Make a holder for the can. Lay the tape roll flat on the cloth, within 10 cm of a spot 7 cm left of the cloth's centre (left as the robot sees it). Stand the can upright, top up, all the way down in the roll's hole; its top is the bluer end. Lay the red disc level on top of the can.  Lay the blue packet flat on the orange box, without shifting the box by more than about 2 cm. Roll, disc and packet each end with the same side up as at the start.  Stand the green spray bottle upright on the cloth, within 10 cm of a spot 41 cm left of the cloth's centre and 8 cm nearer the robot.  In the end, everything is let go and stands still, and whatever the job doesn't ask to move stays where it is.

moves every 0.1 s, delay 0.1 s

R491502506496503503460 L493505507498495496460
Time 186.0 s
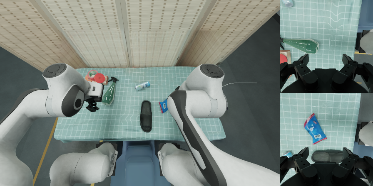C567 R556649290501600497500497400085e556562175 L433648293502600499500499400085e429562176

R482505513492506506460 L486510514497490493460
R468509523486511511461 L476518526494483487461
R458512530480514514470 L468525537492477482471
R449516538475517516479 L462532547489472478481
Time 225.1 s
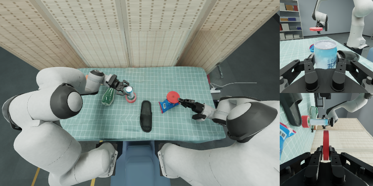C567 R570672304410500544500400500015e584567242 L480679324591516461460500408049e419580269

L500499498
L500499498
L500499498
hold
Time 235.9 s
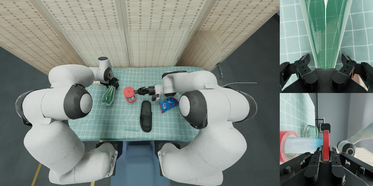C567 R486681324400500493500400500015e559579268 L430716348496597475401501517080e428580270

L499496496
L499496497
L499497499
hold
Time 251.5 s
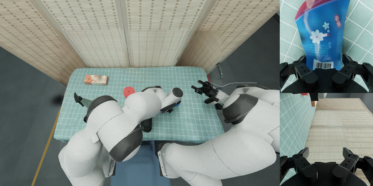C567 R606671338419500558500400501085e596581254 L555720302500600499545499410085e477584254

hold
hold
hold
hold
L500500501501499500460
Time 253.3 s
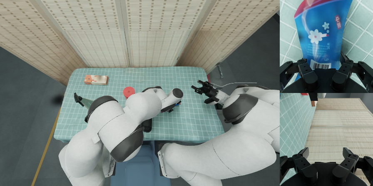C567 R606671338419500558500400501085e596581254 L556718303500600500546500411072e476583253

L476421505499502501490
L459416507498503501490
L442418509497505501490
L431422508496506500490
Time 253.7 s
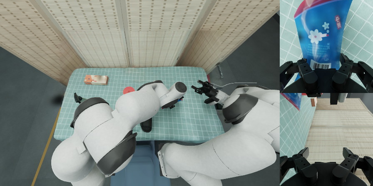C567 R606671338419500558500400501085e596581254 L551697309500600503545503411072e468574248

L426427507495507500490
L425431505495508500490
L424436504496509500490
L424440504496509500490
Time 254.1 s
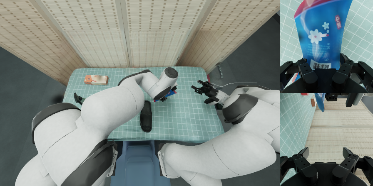C567 R606671338419500558500400501085e596581254 L530678318499600502540503409072e455564240

L421447506496509499490
L419453507496509499490
L417462509496510499490
L416469510496510499490
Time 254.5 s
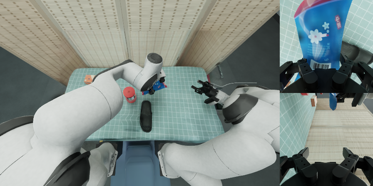C567 R606671338419500558500400501085e596581254 L507664326498600503534503406072e445559233

L417475510496510498490
L418479510496510498490
L419483511496511497490
L421486511496511497490
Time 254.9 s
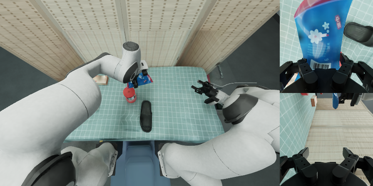C567 R606671338419500558500400501085e596581254 L480658336497600502527503404071e439557230

L422490512496511497490
L423493513496511497490
L424496515496511497490
L426498518496511497490
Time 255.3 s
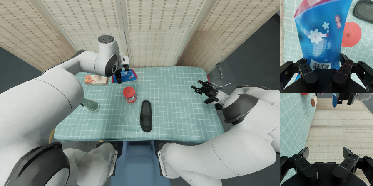C567 R606671338419500558500400501085e596581254 L453657343497600502519503402071e434557231

L427502522497511497490
L428506526497511497490
L430514529497510497490
L431520532497510496490
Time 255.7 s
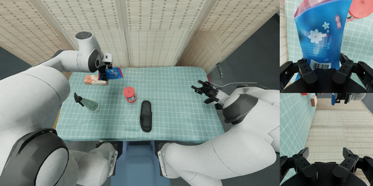C567 R606671338419500558500400501085e596581254 L428659350496600501511502401071e431558236

L433529534497510496490
L434535535498510496490
L436542536499510496490
L438547536499510496490
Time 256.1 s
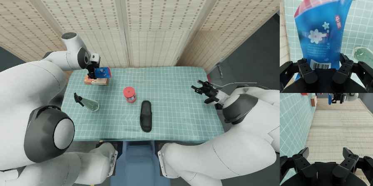C567 R606671338419500558500400501085e596581254 L404668358496600499504500400071e428564248

L441550535499509496490
L444551534500509496490
L452551532500508496490
L459551530500507496490
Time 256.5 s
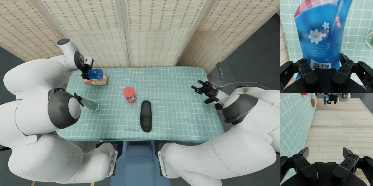C567 R606671338419500558500400501085e596581254 L385684365495600498498498400071e423573262

L473547524501506496490
L485544521501505495490
L497528516501504495490
L504513513502503495490
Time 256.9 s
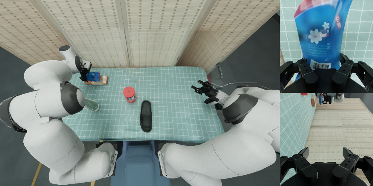C567 R606671338419500558500400501085e596581254 L376699368495600497495497400071e420582271

L506501511502502495490
L507495509502502494490
L506494507502502494490
L506495505502502494490
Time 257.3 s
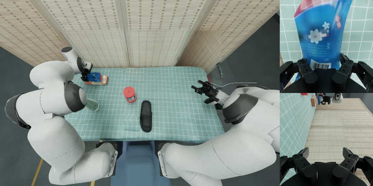C567 R606671338419500558500400501085e596581254 L376700370495600498494498400071e419584273

L505497502501501495490
L504498500500501497490
L503498498
L503499498
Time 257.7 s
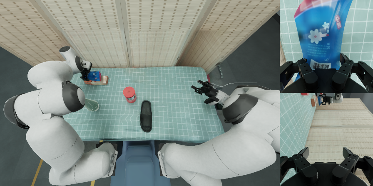C567 R606671338419500558500400501085e596581254 L377699371499600500492500400071e418584272

L502499498
L501499498
hold
hold
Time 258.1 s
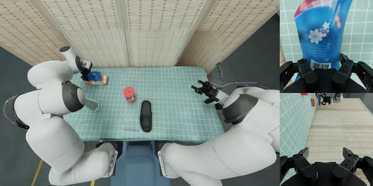C567 R606671338419500558500400501085e596581254 L378699371499600499492499400071e418584272

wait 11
L498506497
L495512496
L496517496
L496521498
L497524502
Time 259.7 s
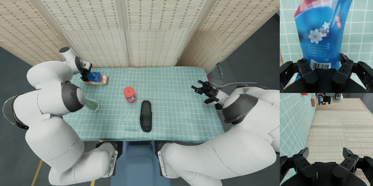C567 R606671338419500558500400501085e596581254 L377701369500600498493498400071e418584273

L498526505
L498522507
L499517508
L499512508503501501490
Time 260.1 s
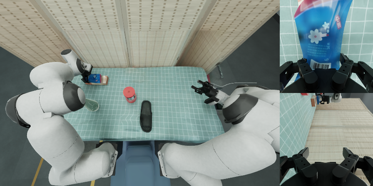C567 R606671338419500558500400501085e596581254 L377705368499600496493496400071e417586274

L499508509503501500490
L500507507
L500505505
L499503503
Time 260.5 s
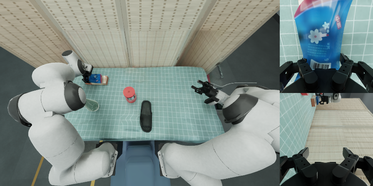C567 R606671338419500558500400501085e596581254 L377707369499600499492499400071e417587274

L499501503
L499499502
L499499502
L500499502
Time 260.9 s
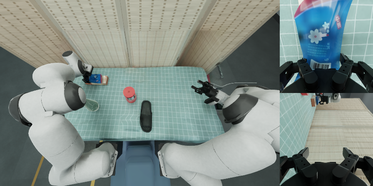C567 R606671338419500558500400501085e596581254 L376708370499600499492499400071e417587275

hold
hold
hold
hold
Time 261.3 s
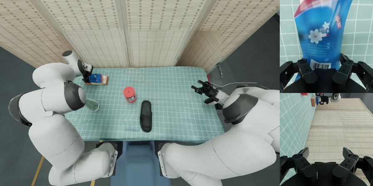C567 R606671338419500558500400501085e596581254 L376707370499600500492500400071e417587275

L500500499500499500514
L500499499500499500514
L500499499500499500514
L500499499500500500507
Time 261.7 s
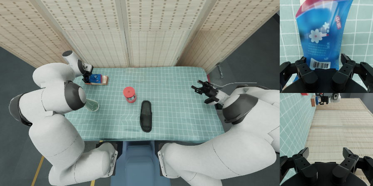C567 R606671338419500558500400501085e596581254 L376708371499600500492500400085e417587275

L500490498
L500481498
L501464498
L502449496
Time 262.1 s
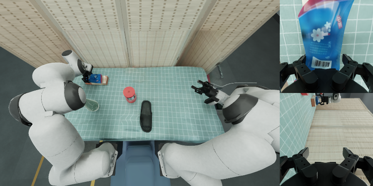C567 R606671338419500558500400501085e596581254 L376705372499600501492501400085e417586274

L502434494
L501425492
L499423490497499502500
L498424488497499503500
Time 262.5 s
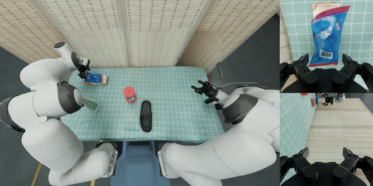C567 R606671338419500558500400501085e596581254 L377686373502600502492502400085e418580269

L498437488497499503500
L498450488497499503500
L498471489496498503500
L497487489496498504500
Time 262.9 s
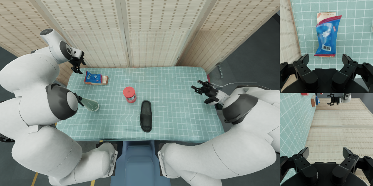C567 R606671338419500558500400501085e596581254 L378668373503600502491503400085e418575264

L496497490496498504500
L496500490496498504500
L497500490497498504500
L496500491497498504500
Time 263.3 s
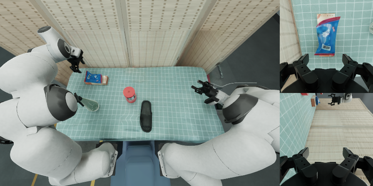C567 R606671338419500558500400501085e596581254 L377668372502600501491502400085e418574263

L498500492497498503500
L500500493
L501499495
L501499497
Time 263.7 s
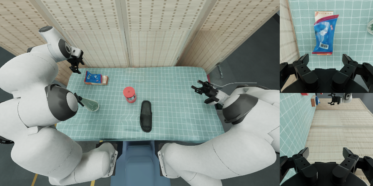C567 R606671338419500558500400501085e596581254 L377668371499600499493499400085e419574263

L501499498
L500499498
L500499498
L501499498
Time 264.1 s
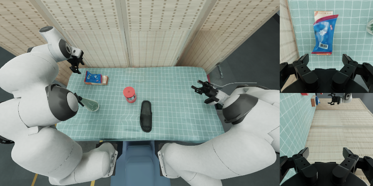C567 R606671338419500558500400501085e596581254 L377668371499600499493499400085e419574263

L501499499
hold
hold
hold
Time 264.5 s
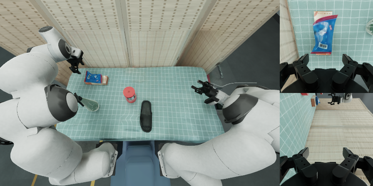C567 R606671338419500558500400501085e596581254 L377667370499600499493499400085e419574263

hold
hold
hold
hold
